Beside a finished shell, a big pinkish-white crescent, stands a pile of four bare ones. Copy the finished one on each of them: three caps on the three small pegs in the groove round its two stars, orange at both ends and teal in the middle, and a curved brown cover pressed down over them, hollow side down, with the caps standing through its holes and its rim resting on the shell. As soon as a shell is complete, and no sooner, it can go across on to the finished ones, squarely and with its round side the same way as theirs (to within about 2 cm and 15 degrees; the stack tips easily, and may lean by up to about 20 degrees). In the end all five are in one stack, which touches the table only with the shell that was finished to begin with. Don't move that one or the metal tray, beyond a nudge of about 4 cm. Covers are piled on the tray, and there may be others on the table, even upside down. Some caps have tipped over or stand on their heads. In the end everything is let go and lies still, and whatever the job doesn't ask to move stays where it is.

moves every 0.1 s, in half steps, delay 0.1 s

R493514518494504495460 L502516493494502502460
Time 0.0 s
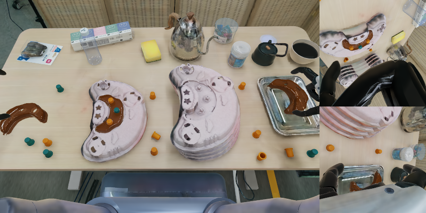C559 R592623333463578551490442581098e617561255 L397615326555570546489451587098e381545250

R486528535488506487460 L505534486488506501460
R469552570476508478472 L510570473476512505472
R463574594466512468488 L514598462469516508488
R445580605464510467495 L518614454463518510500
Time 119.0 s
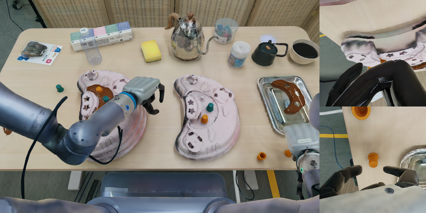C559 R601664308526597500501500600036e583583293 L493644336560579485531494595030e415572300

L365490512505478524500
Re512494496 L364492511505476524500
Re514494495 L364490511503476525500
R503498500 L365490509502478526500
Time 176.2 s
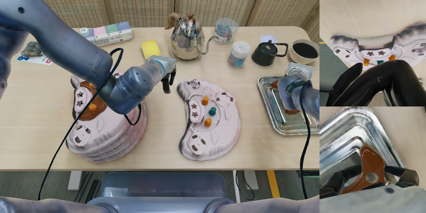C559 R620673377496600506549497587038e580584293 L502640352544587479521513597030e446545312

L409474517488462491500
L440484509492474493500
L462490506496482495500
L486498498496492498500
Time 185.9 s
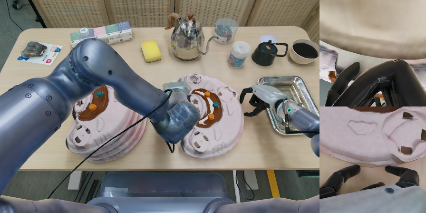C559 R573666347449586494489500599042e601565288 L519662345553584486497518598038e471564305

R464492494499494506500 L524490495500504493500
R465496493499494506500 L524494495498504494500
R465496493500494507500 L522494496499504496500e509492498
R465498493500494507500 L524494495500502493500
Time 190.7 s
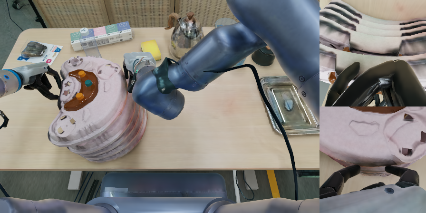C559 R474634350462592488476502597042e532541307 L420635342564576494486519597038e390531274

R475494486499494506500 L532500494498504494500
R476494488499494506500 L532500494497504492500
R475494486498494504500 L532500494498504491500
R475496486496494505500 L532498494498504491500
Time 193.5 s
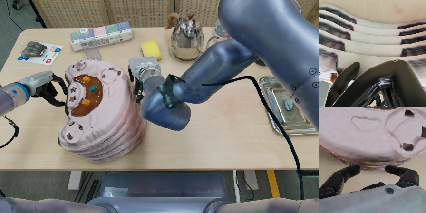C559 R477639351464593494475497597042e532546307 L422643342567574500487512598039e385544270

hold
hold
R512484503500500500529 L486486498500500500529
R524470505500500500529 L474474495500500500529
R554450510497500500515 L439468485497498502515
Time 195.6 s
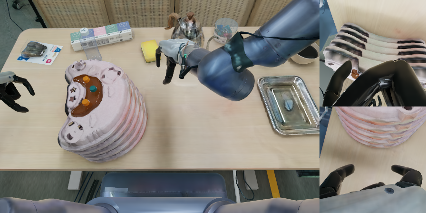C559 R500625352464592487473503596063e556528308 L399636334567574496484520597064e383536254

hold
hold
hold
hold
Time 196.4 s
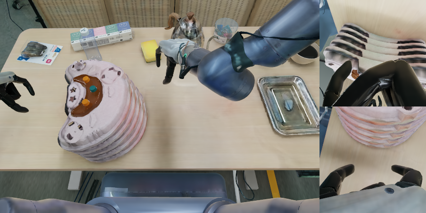C559 R500625352464592487473503596063e556528308 L399636334567574495484520597064e383536254

hold
hold
hold
hold
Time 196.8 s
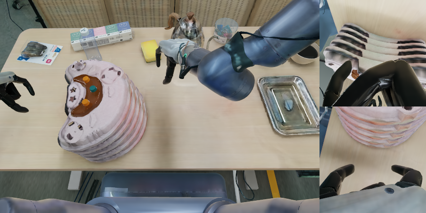C559 R500625352464592487473503596063e556528308 L399636334567574495484520597064e383536254

done
